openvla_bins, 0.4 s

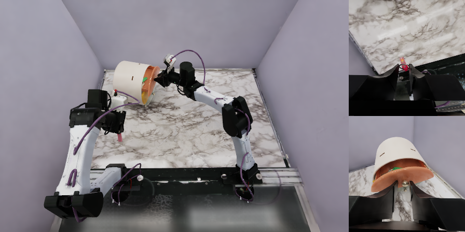R -91 -215 841, -88 -38 28, 47 -75 46, 33. L -257 54 714, 13 7 99, 96 25 -15, 30. Camera 852, 0 -49 -87

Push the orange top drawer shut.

118 125 129 128 128 128 95 128 128 128 128 128 128 43
